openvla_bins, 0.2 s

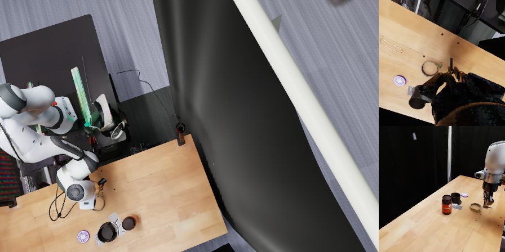R -473 328 1396, -5 18 98, 71 -69 16, 18. Camera 1545, 0 -21 -98

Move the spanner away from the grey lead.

130 150 121 124 132 127 0
